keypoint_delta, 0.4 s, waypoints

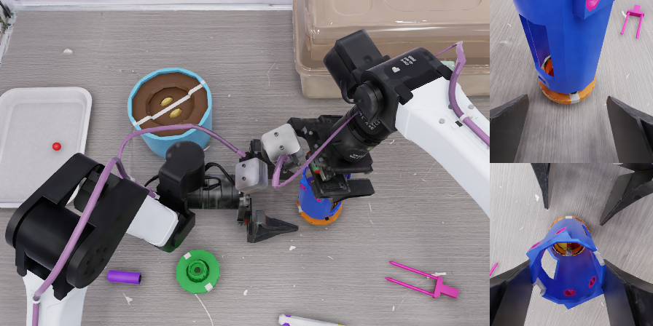R 94 722 315, -49 86 -13, -28 -2 96, 71. L 45 817 313, 99 10 1, 1 1 -100, 88. Camera 856, -3 90 42, 100 4 0

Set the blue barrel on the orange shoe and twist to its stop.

R501503500496501513503500490 L500501500499499495499500504
